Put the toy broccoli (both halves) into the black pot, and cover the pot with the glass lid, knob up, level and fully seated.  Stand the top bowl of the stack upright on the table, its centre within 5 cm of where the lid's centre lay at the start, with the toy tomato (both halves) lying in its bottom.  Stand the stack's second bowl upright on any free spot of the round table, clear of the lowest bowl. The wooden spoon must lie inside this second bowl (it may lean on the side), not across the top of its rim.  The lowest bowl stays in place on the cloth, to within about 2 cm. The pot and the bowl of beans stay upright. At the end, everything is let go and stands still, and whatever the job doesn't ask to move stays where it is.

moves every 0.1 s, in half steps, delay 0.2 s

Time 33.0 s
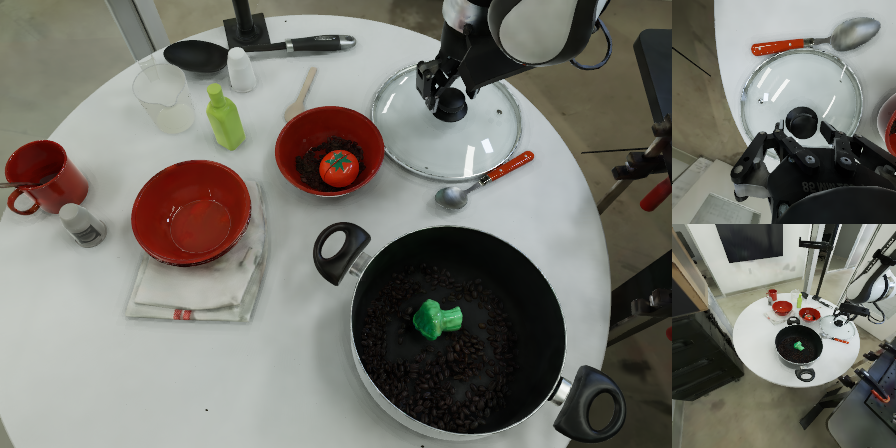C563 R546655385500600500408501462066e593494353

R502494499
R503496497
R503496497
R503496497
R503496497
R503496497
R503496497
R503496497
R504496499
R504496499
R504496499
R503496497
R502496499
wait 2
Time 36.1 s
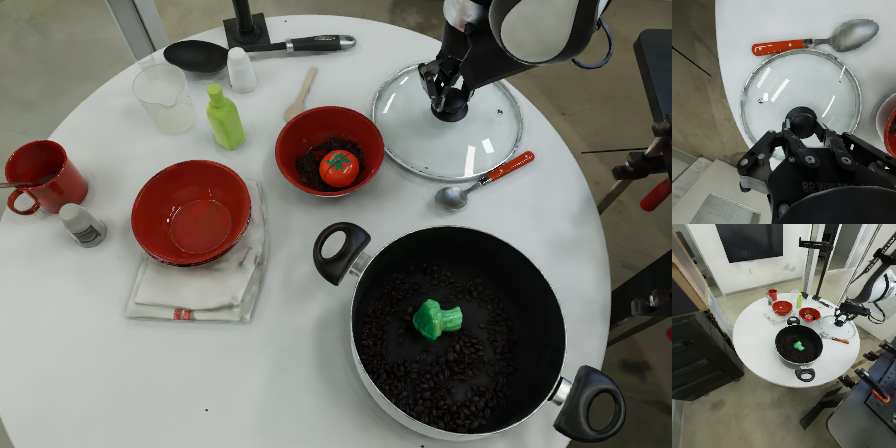C563 R546654385500600500408500461045e594492352

R503346503
R505324493
R508360491
R510358484
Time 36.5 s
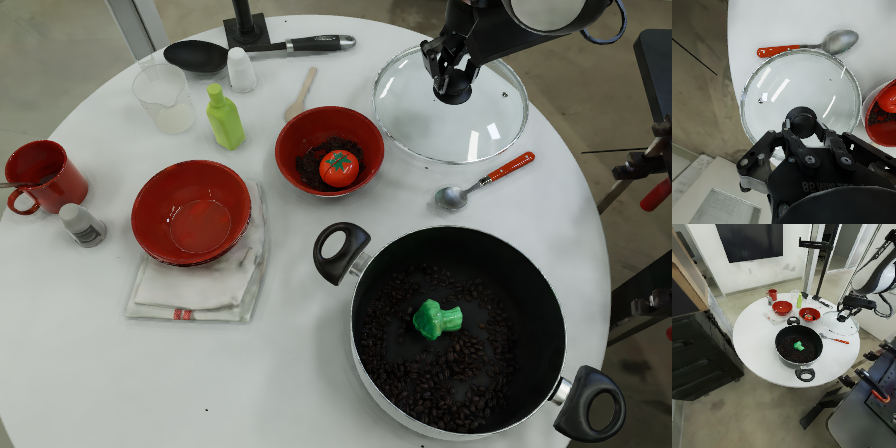C563 R545642385500600500408500461045e600484349

R506378445
R500384409
R493412389
R492438381
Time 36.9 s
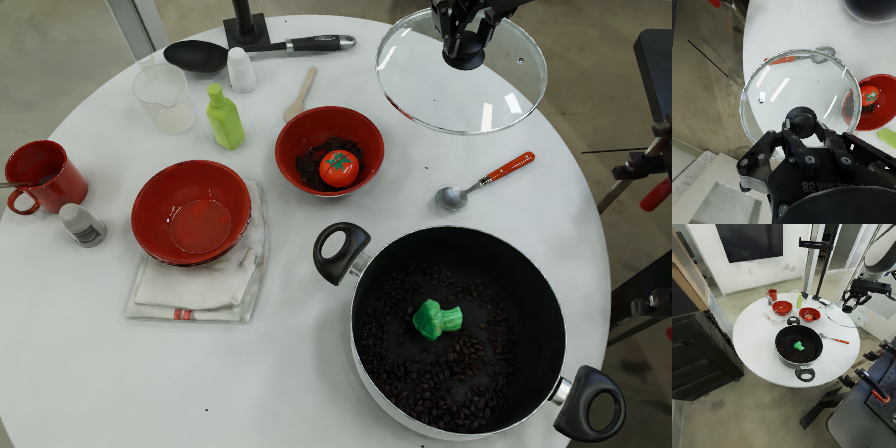C563 R546624383500600500408500461045e610472342

R492460387
R497474422
R494480430
R489480431
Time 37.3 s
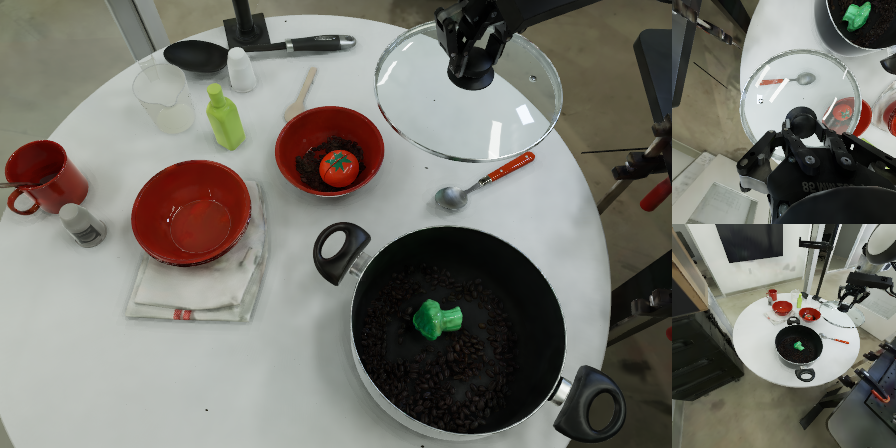C563 R544617365500600499409499459045e615466333

R486480421
R483478433
R482478429
R481478427505504503490
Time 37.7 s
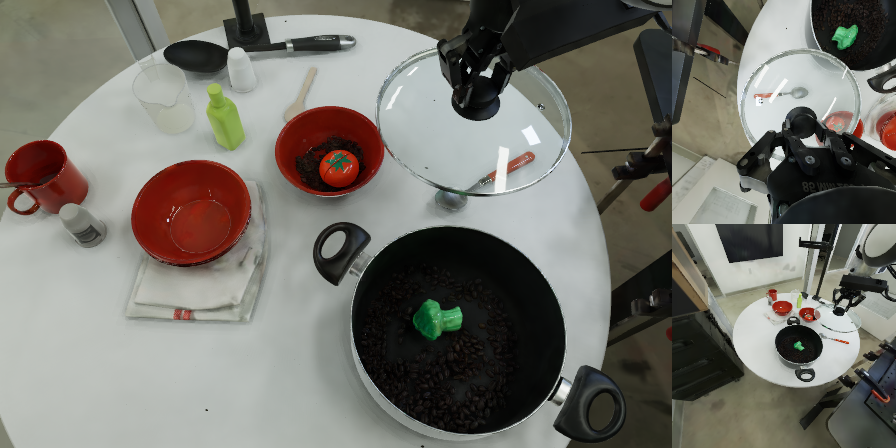C563 R544617353501600498408500460045e615465330

R480480420505504503490
R482480434505502503490
R479480431505502503490
R479480429505502503490
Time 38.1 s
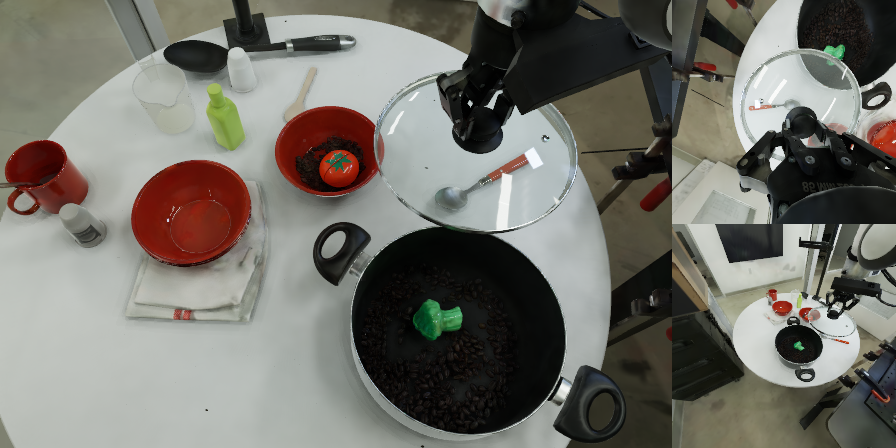C563 R543617341502600497408500460045e616464326

R477480420505504503490
R479482434505502503490
R478482430507502505490
R478482427507502505490
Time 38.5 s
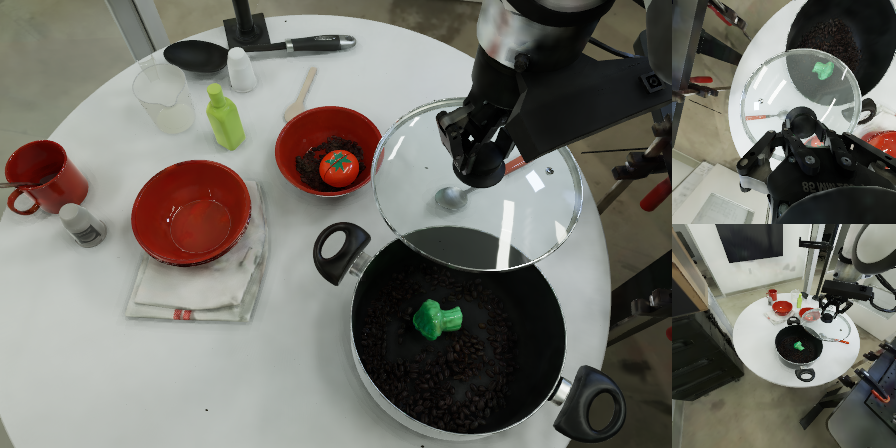C563 R542617329502600497408501460045e616464322

R476482418507504505490
R478482433505504503490
R475482430505504503490
R473482427505504503490
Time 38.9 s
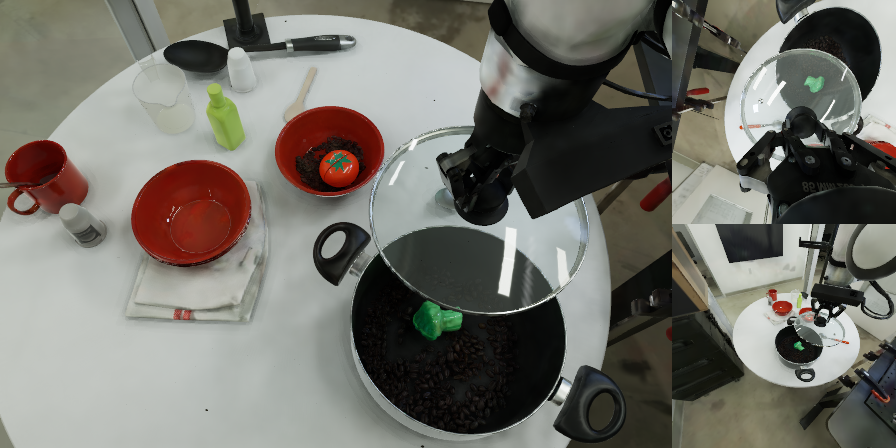C563 R541617317502600498408501460045e615464319

R469482419505504503490
R469482432505502503490
R467486436505502503490
R468490446505502503490
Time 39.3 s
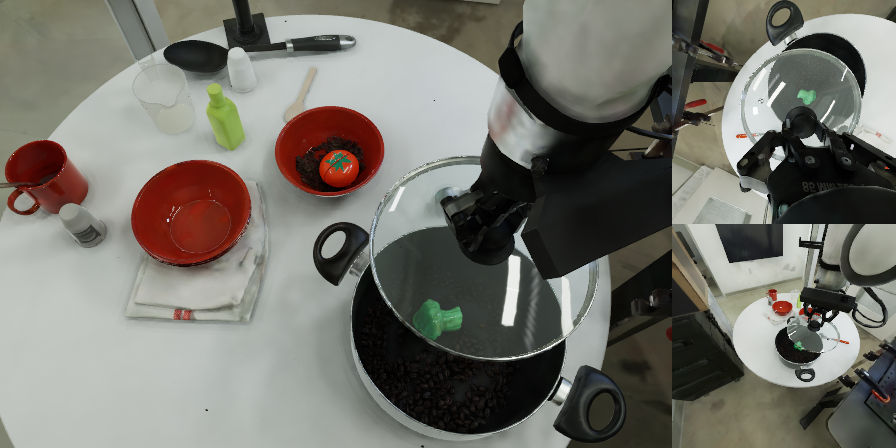C563 R541616306501600498408500460045e615464316

R469494453506504501490
R468496459506504501490
R468498464506504501490
R470504473506502501490
